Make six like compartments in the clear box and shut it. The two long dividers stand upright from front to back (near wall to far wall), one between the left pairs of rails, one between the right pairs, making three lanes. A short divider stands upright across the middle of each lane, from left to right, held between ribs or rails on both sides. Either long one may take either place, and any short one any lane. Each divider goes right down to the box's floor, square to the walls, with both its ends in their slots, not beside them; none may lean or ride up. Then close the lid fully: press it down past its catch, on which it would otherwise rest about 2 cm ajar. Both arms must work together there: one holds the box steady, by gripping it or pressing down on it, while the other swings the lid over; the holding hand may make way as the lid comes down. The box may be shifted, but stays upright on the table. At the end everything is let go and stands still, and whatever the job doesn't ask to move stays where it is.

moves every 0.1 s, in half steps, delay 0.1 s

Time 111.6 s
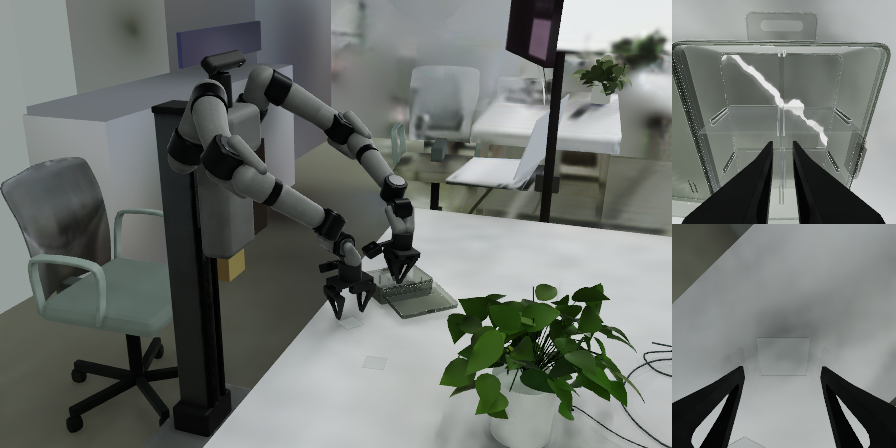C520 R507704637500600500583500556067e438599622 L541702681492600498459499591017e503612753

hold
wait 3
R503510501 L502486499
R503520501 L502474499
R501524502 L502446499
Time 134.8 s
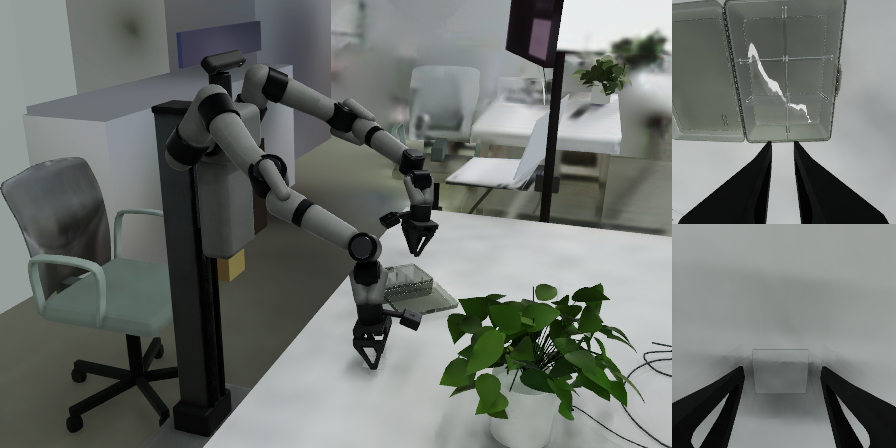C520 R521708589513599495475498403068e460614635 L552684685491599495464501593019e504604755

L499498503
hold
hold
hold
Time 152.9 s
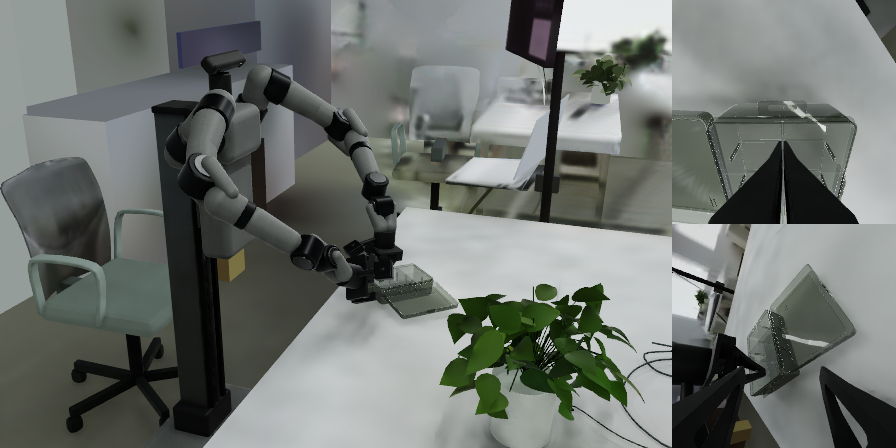C520 R528684641570542557501580440065e425608616 L529699676495600498460500592001e503610755

L498512501
L496512501
L498510501
L498510501
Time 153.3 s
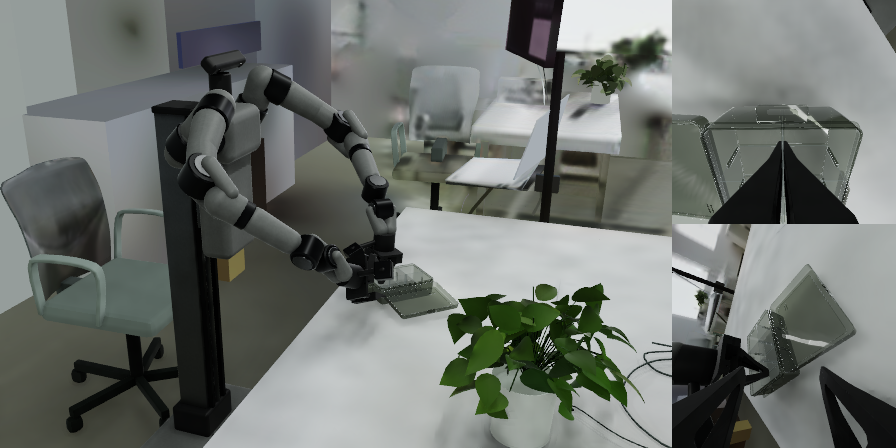C520 R528684641570542557501580440065e425608616 L529701676495600498460500592001e503611755

L497506499
hold
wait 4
L497500499503500501500
hold
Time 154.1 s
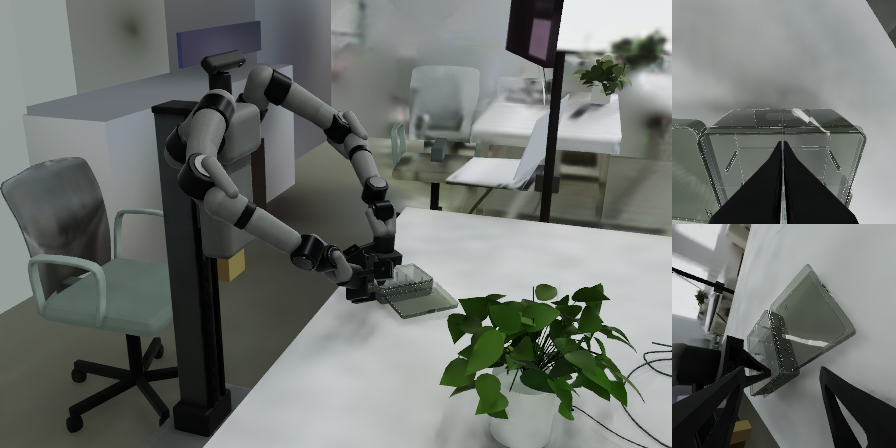C520 R528684641570542557501580440065e425608616 L529702676495600497461500592001e503612754

hold
hold
hold
hold
hold
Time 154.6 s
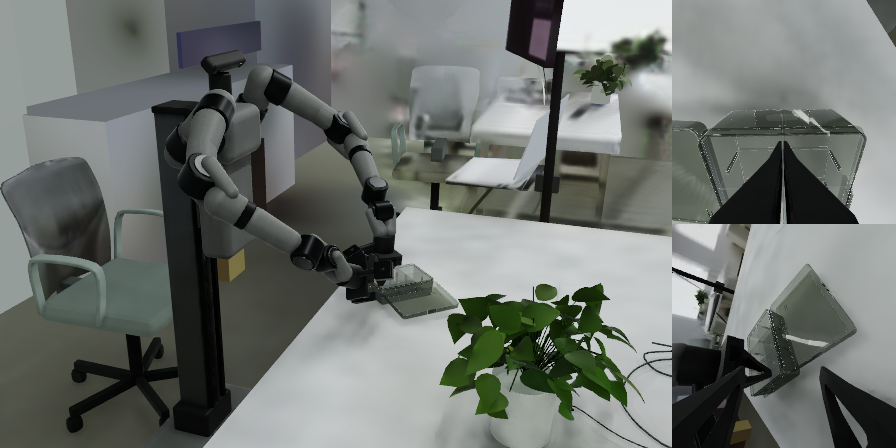C520 R528684641570542557501580440065e425608616 L529702676495600498461500592001e503612754

hold
L500500500500500500518
L500500500500500500518
L500500500500500500513
hold
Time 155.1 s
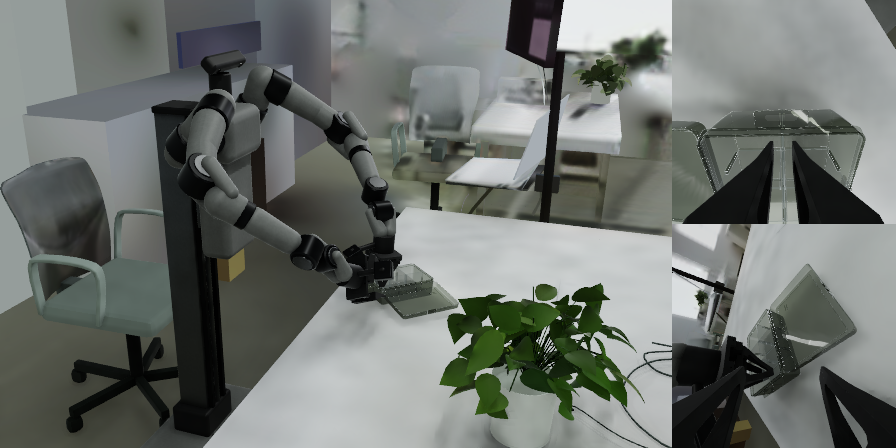C520 R528684641570542557501580440065e425608616 L529702676495600498461500592018e503612754

hold
hold
R500500500500500500482 L500480500
R500500500500500500482 L500460500
R500500500500500500491 L509418507
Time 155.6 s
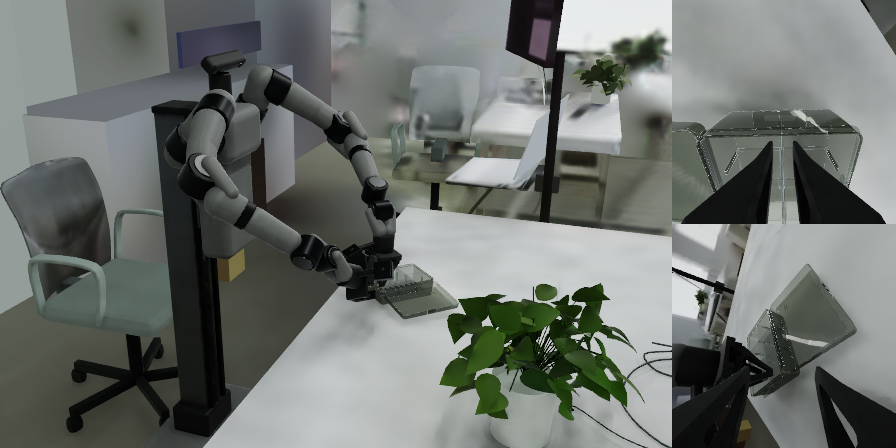C520 R528684641570542557501580440046e425608616 L528699675494600498462499593018e503609755

L521390518
L557410556500496494500
L578442584501496491500
R503518497 L582476606504494494500
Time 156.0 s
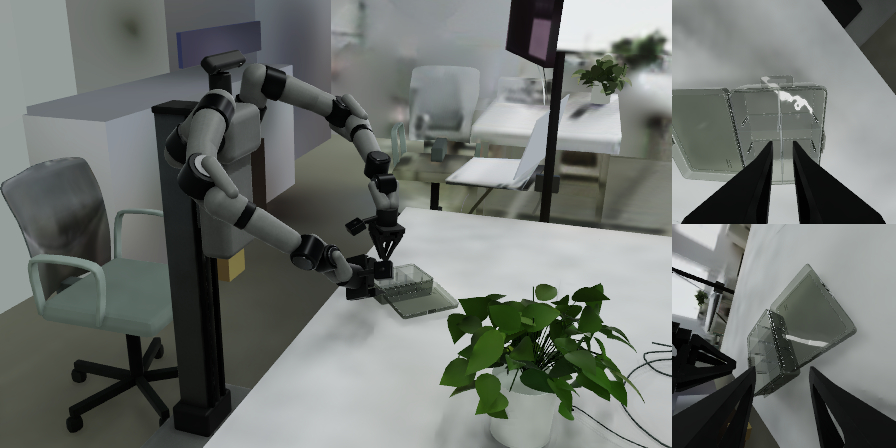C520 R528684641570542557501580440047e426609616 L535682683497600498463500593018e503600762

R506536493 L582486606502494495500
R510562498 L557518568500496496500
R514576514 L535550536
R513560519 L509554507
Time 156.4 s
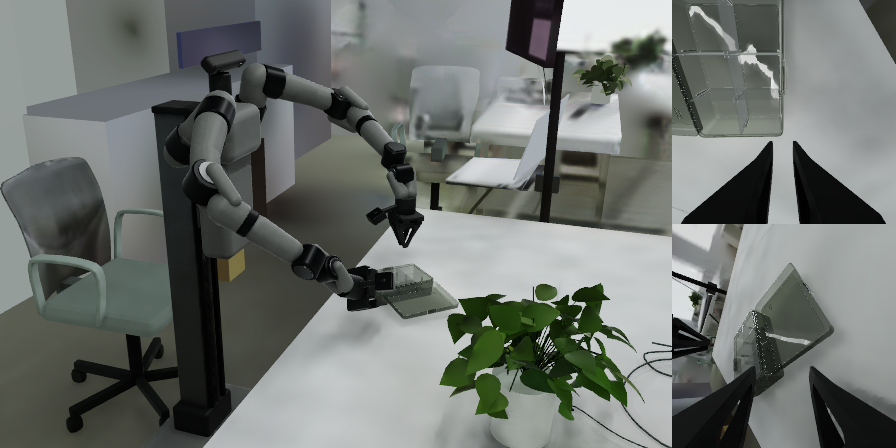C520 R530694639571544556500579438047e428613617 L548686701500600502458498591018e502598769

R508538516 L493540492
R507512508 L498514490
R507498502 L502502495
R504496500 L506498498
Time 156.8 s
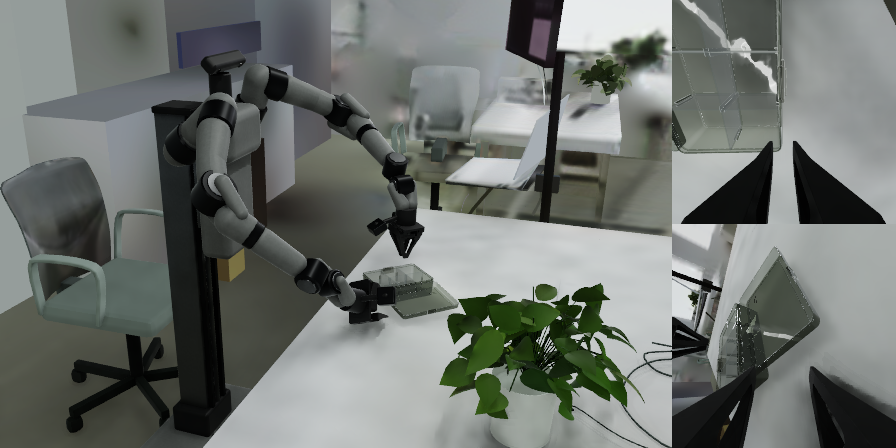C520 R530700641570544556499579439047e431619619 L547691699498600501459498591018e502602768

R503496501 L504498499
R503496501 L503498497
R503496501 L503498497
hold
hold
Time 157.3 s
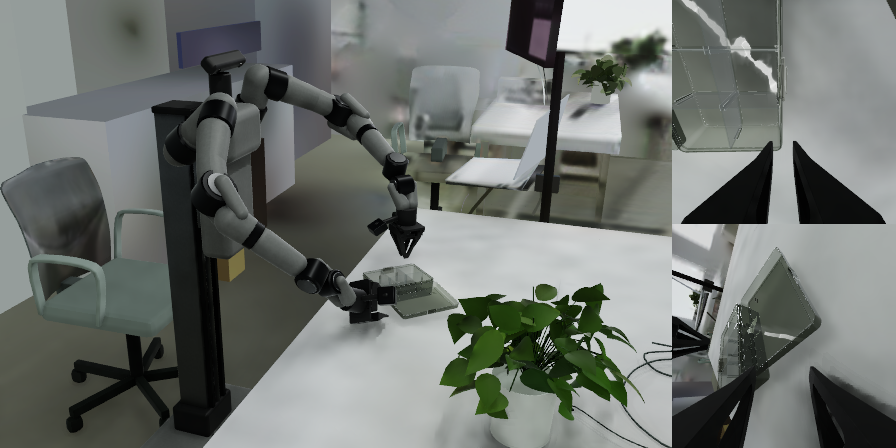C520 R530699641570543557500580440047e431619619 L547691699499600501459499591018e502602768

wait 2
R507502502 L500508500
R512506504 L499514498
R516512509 L497528499
R517516513503498501500 L497536497
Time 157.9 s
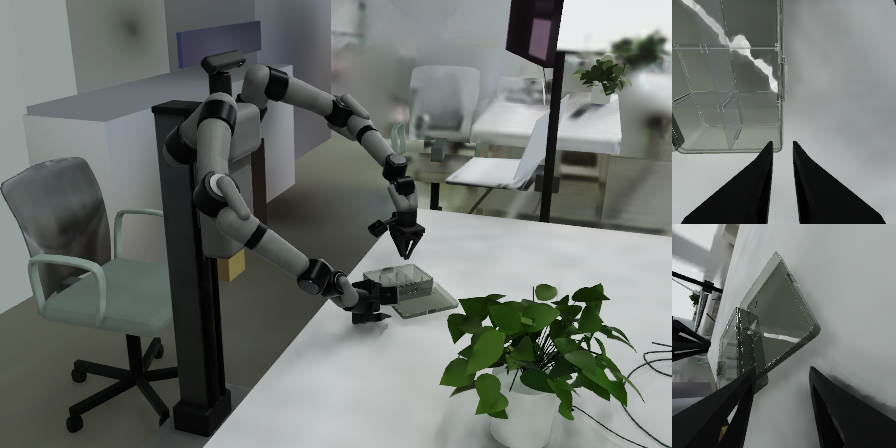C520 R533700641571543556501579439047e433620620 L548693699500600501459499591018e502603767

R512512510 L497536497
R504512511 L497532497
R498510507 L497522499
R495508504 L497514499
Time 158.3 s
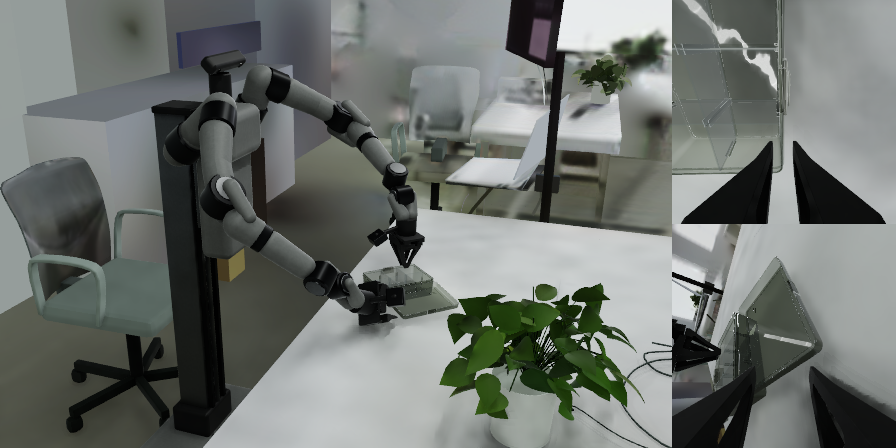C520 R536701641571542557502579439047e436622622 L547699699499600501459499591018e503606766

R495504504 L499506498
R495504504
R495504504
R495506504
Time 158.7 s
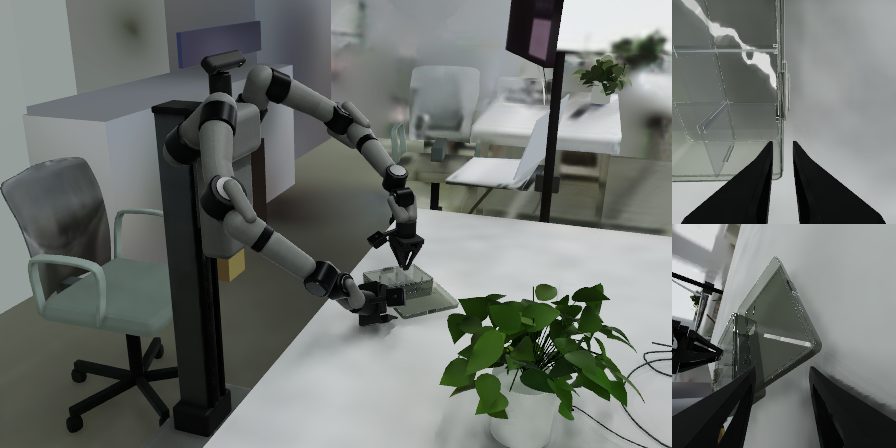C520 R536701641571542557501580439047e436622622 L547700699499600501459499591018e503607766

R497504503
R496502501
hold
L500500500500500500482
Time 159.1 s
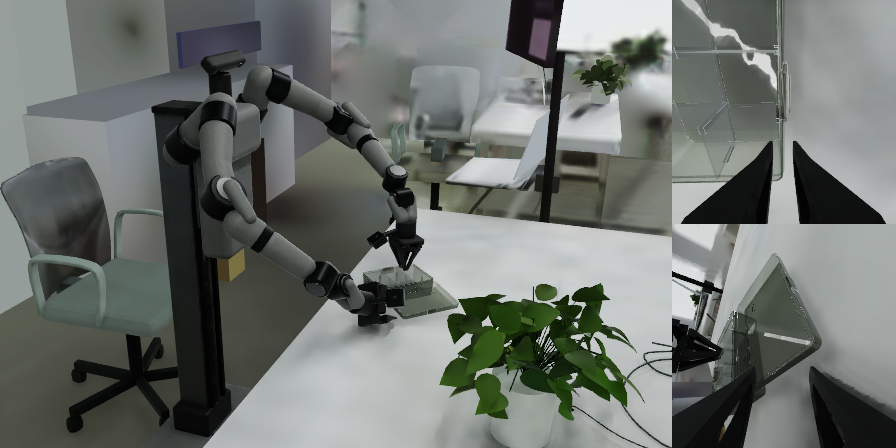C520 R535702642570542557501580440047e436622622 L547700699499600501459499591018e503607766

L500500500500500500482
L500500500500500500495
hold
hold
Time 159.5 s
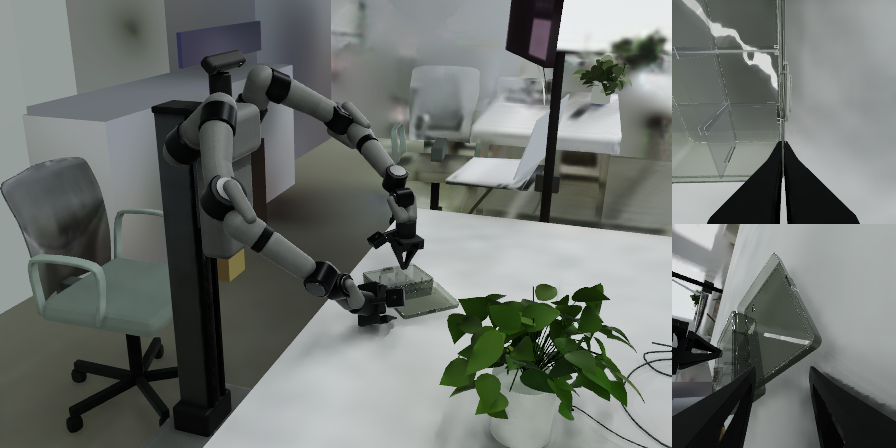C520 R535702642570542557501580440047e436622622 L547700699499600500459499591002e503607766

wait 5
R505500502
R510500505
R518500508
R524498508
R524498508
R519498506
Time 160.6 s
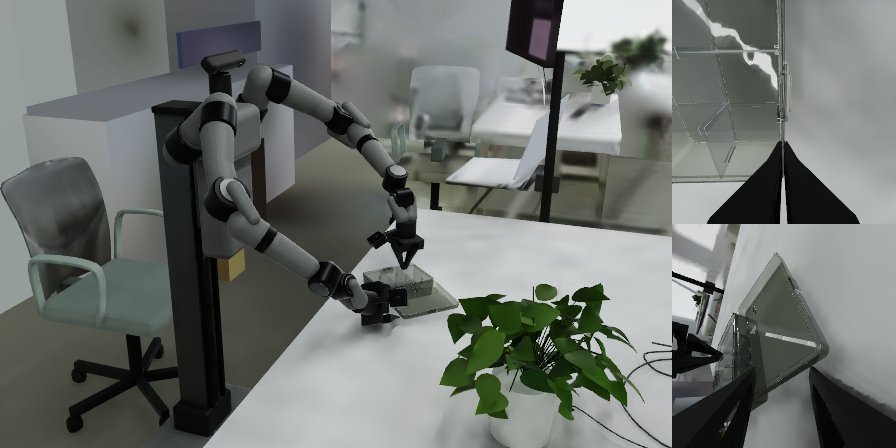C520 R538702644570542558501581441047e438623623 L547700699499600500459499591002e503607766

R513490500492496496500
R509484495488494492500
R511466490479488482500
R511454490471484474500
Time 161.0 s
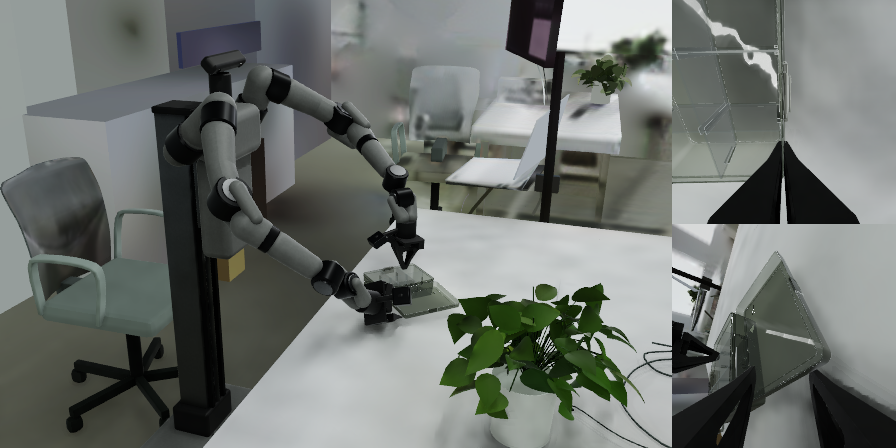C520 R539702644569544558505577436047e438622623 L547700699499600500459499591002e503607766

R510440492470482471500
R507438495470482471500
R503442503470482471500
R503444509470482471500
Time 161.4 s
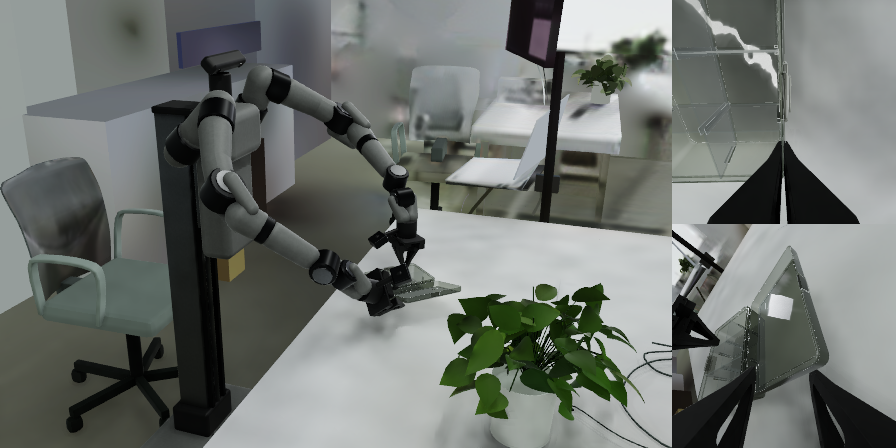C520 R539693644569543558526560424047e435617621 L548700699499600500459499591001e503607766

R499450515468482471500
R497454516467482474500
R495454517469484473500
R498454518470484471500
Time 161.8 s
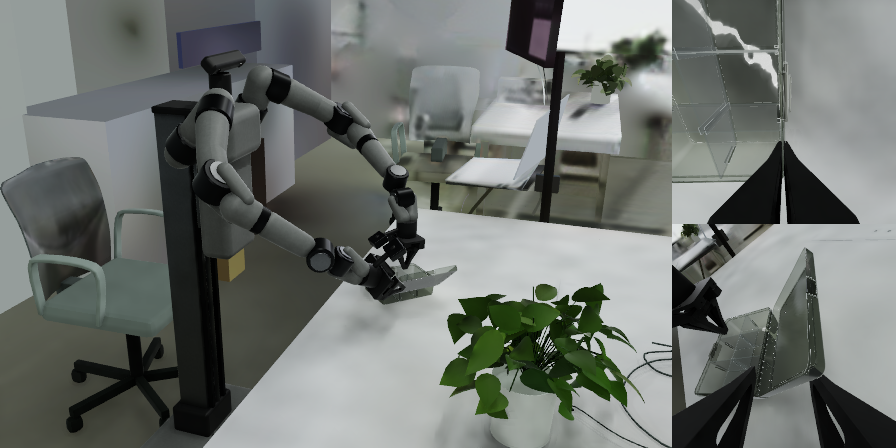C520 R538684649569542559548533419047e432611619 L548700699499600500459499591001e503607766

R495462525471484472500
R490466531469484475500
R490468538471484474500
R490468536471484472500
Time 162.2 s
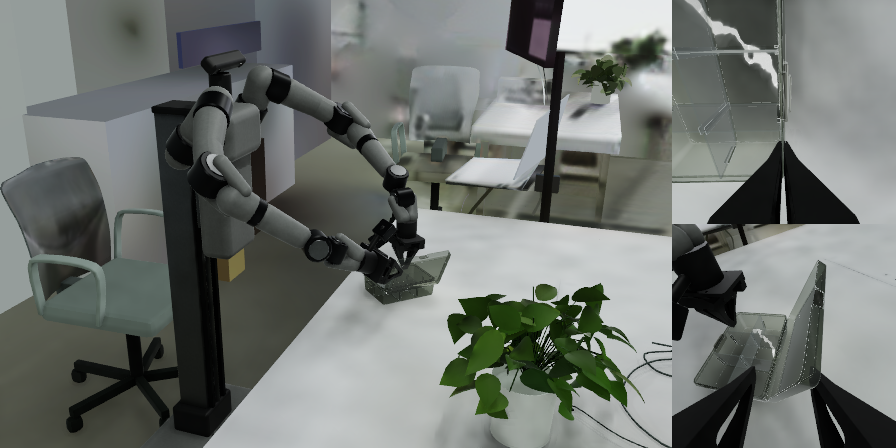C520 R536679654569543559561510421047e430607618 L548700699499600500459499591002e503607766

R489476538471484474500
R487482541471484474500
R490486536476486477500
R492488535482486481500e497502499
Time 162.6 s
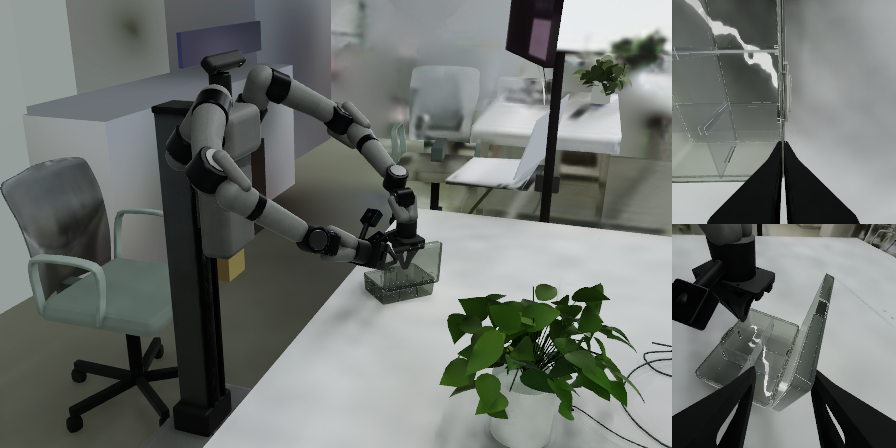C520 R533676662569543558569484429047e430605618 L548700699499600500459499591002e503607766

R496490525488492485500
R498490518494496489500
R499496503
R501494502
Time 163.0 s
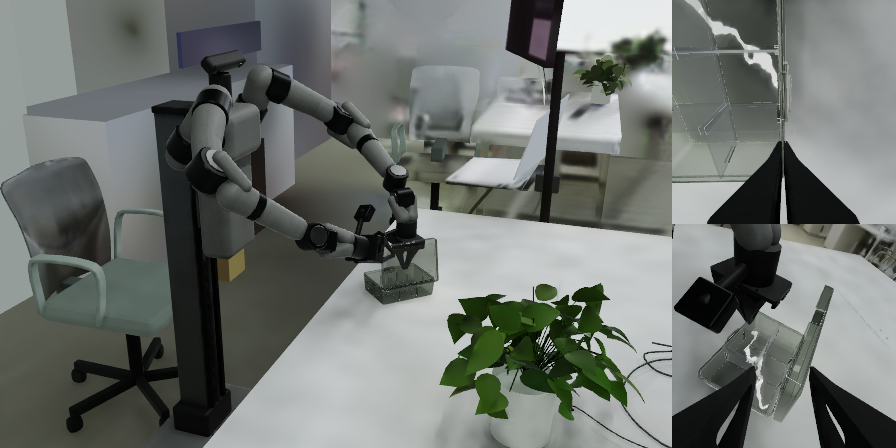C520 R532675666569542558571473435047e430605618 L548700699499600500459499591002e503607766

R501496502
R501494502
R501494502
R501496502
hold
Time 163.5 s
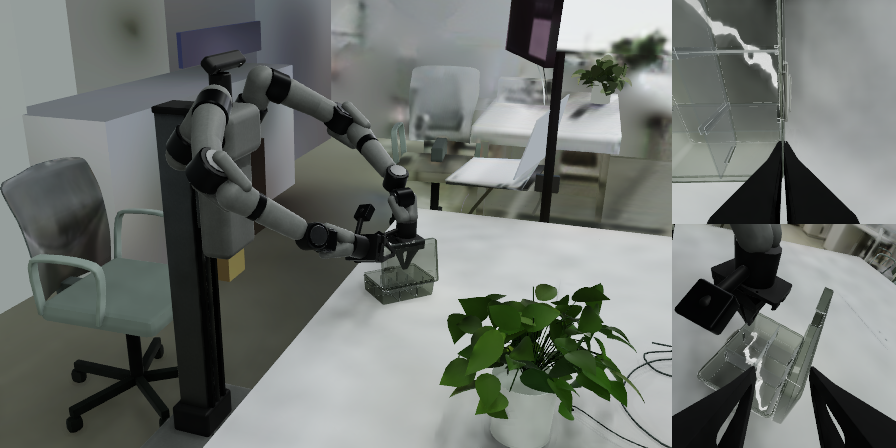C520 R532675666570542558571472435047e430605618 L548700699499600500459499591002e503607766

hold
L500500500500500500521
L500500500500500500521
L502498499499500498515
L504496499
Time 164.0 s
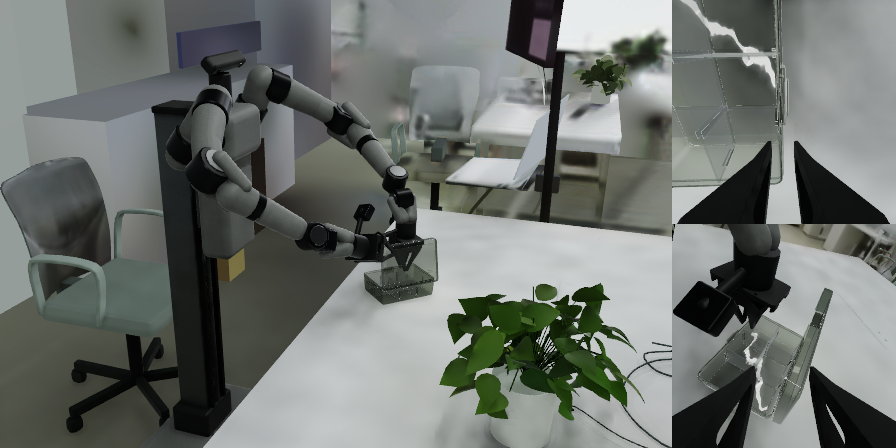C520 R532675666570541558571472435047e430605618 L547701699499600501459499591020e503607766

L504496500
L507498502
L504498500
L504486500
L504474500
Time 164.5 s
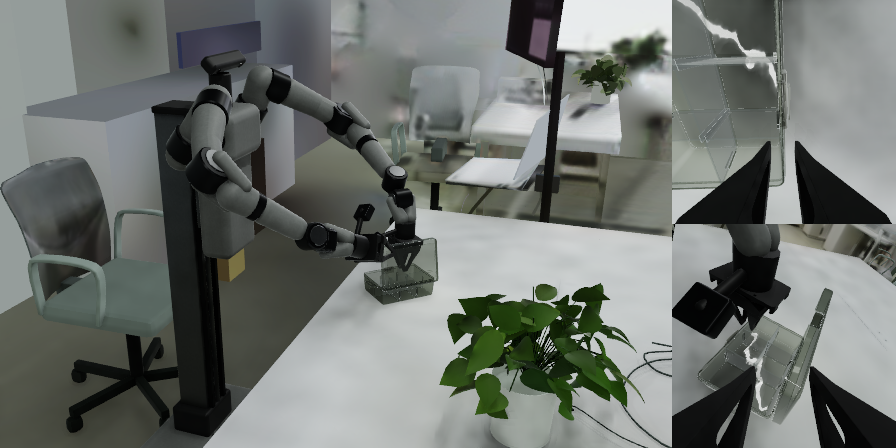C520 R532675666570541558571472435047e430605618 L546701699499600500460500592021e503607766

L496452508
L494440524
L488448549
L481460565
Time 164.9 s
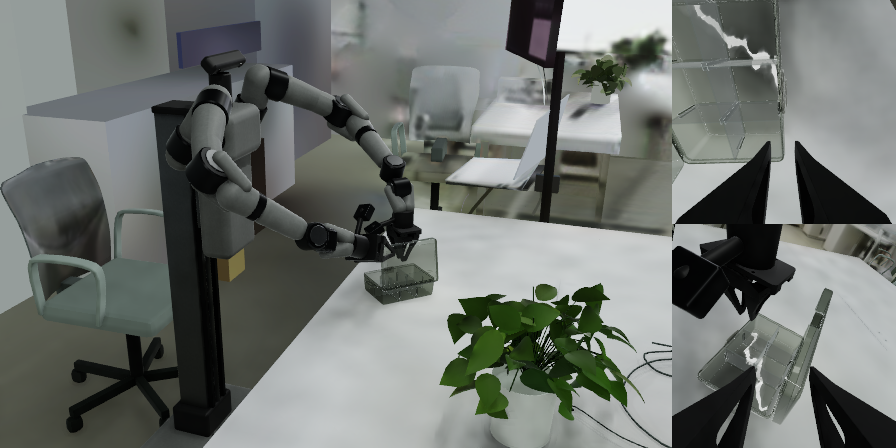C520 R532675666570541558571472435047e430605618 L545691700500600499462501592021e502601770

R496502508495496498500 L479472565
R494504513491494493500 L484476555
R491510527484490487500 L491480533
R490510538478486480500 L494486519
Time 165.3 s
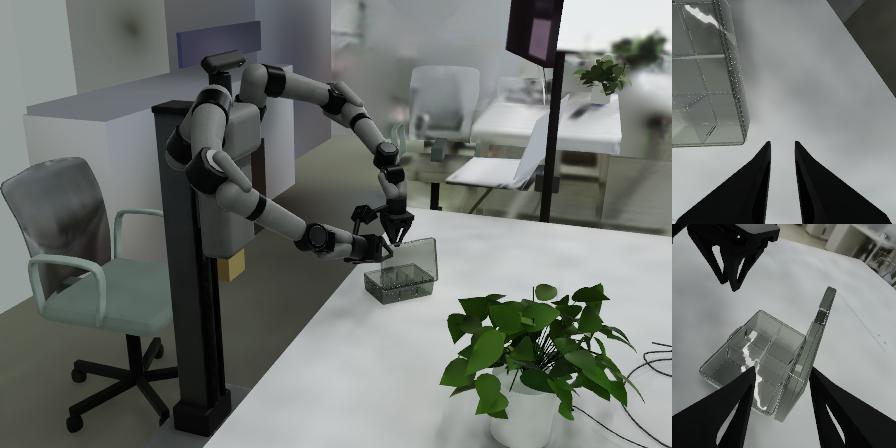C520 R530676667570542558571466439047e430606618 L541686711500600501461500592021e498595779

R487514545475482477500 L496494508
R489514547475482477500 L497498503
R491516540474482476500
R492520537472482476500
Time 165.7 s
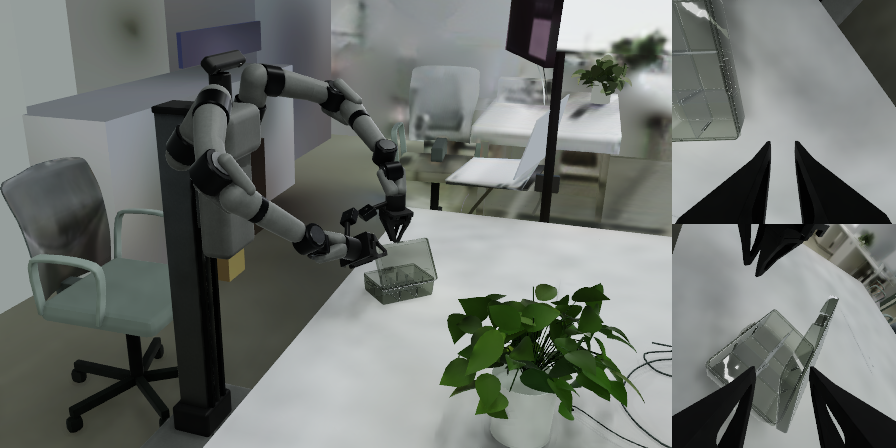C520 R527680675570542558570445455047e432607619 L541685713500600501461500592021e497593781

R495526532473484478500
R496528525473486480500e506528504
R499524513480492486500e498530501
R498518511488496492500
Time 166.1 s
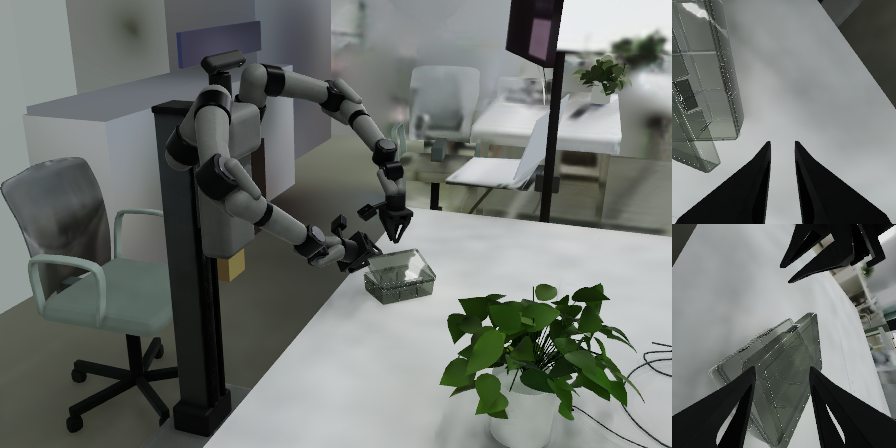C520 R525685682569542559564427477047e434610620 L541685713500600500460500592021e497593781

R487510500494498496500 L497496486
R480506486 L494492472
R451500478e455496482 L491482446
R432496461e434484477 L485476420
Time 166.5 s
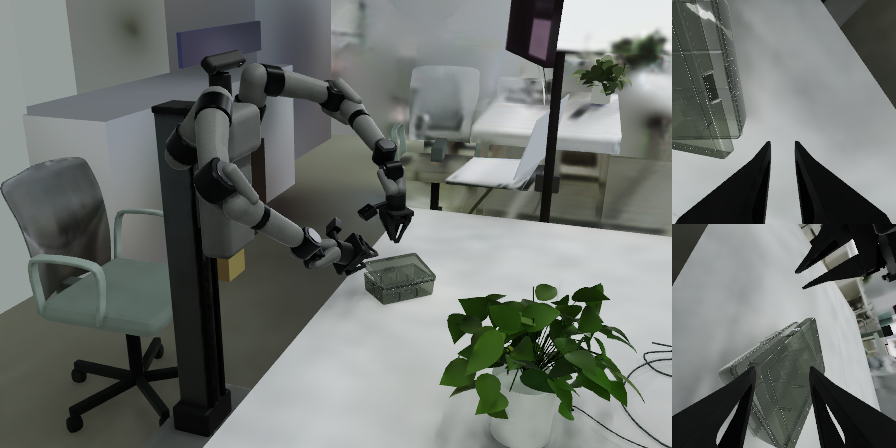C520 R520685682569541560562424480047e430610619 L540684710500600501459499591021e498593778

R428482456 L482472404
R433462458 L484470406
R450450469 L490494431
R465452468e446458492 L494518455
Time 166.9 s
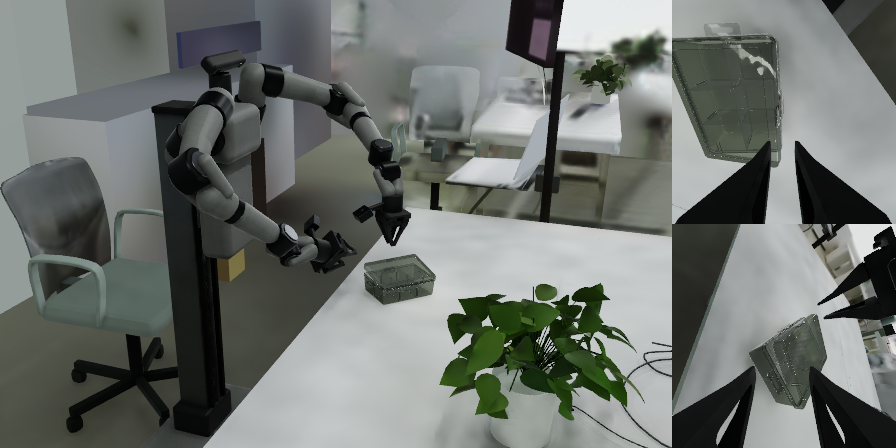C520 R506679675569542559563426479047e419604616 L537680692500600499461501592021e501595770

R477470479e457478494 L497528480
R482486485 L500526494
R488502492 L504514500
R497500497 L504506500
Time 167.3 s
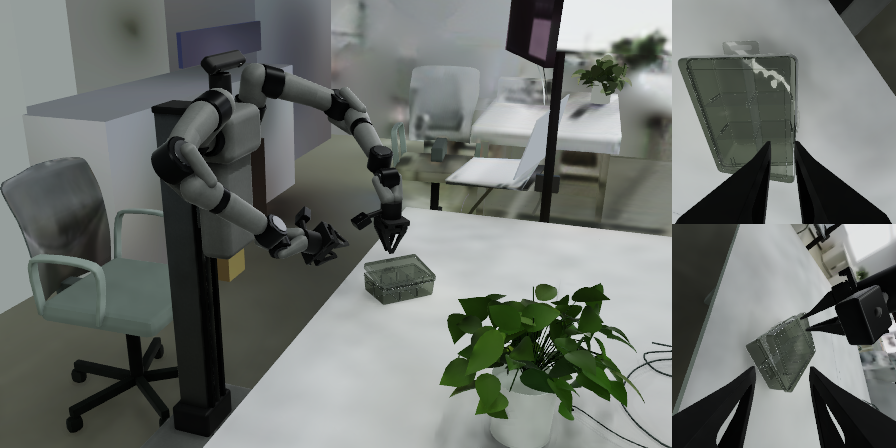C520 R502674672570541558562425479047e412599615 L536684690499600500460500592021e502597767

L504502500
L504502500
L504502499
hold
hold
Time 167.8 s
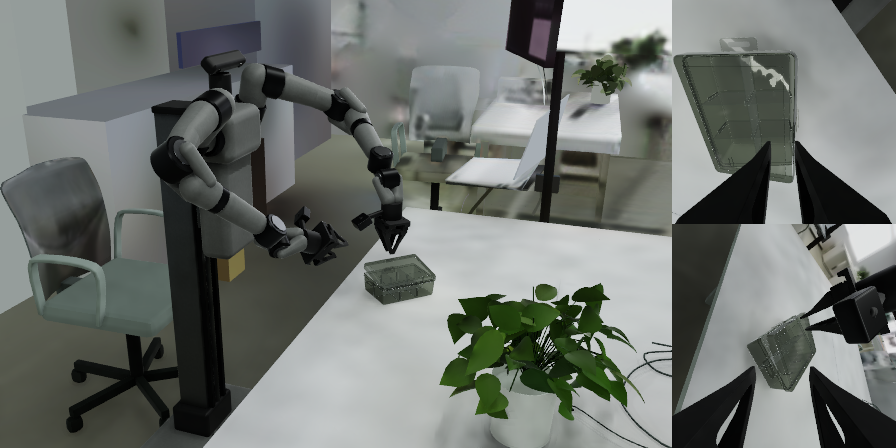C520 R502674672570542558562425479047e412598615 L536684690499600500460500592021e502598767

hold
L502508499
L500514500
L497518499
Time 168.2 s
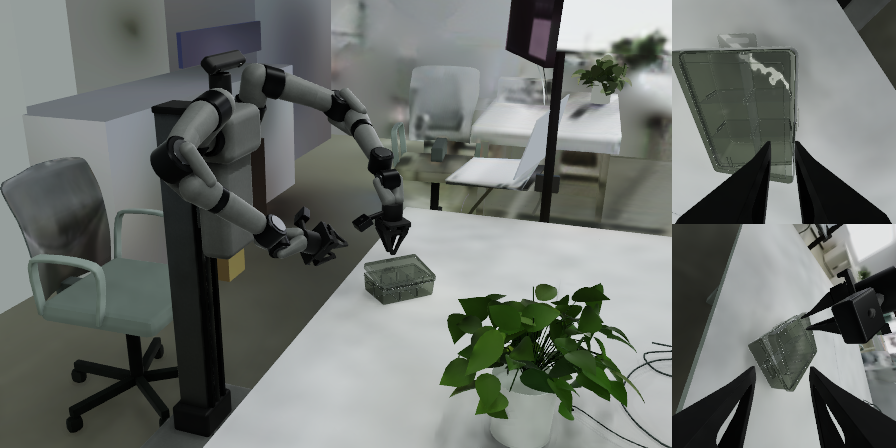C520 R502675672570542558563425479047e412598615 L537685690500600500460500592021e502598767

L497520499
L497520499
L496522501
L497520499
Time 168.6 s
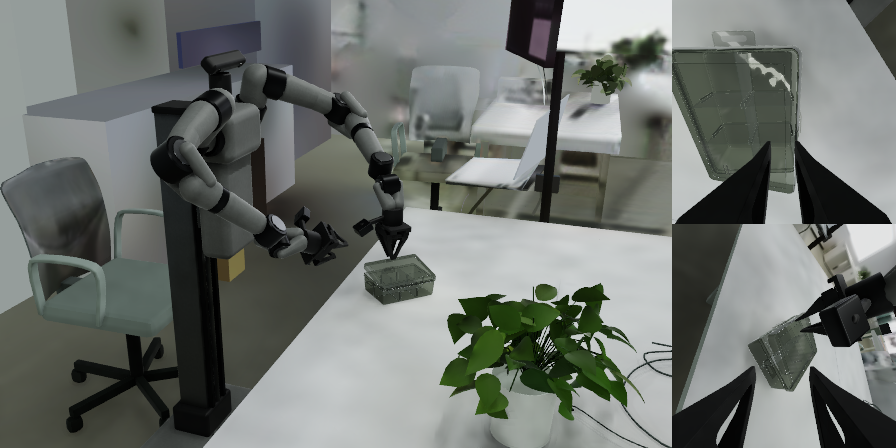C520 R502674672570542558563425479047e412598615 L537688690500600500459500591021e502600766

L496522500
L496522500
L494524500
L494522500
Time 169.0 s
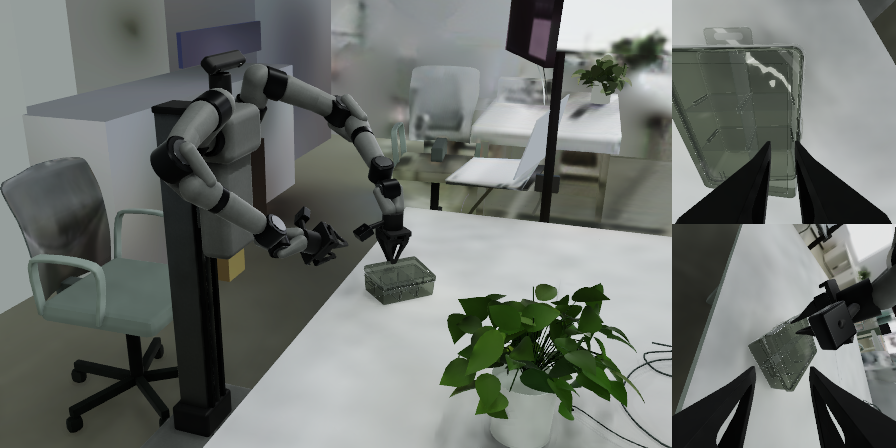C520 R502674672570542558563425479047e412598615 L537692690500600500459500591021e503602765

L496518500
L497514499
L497512499
L495512498
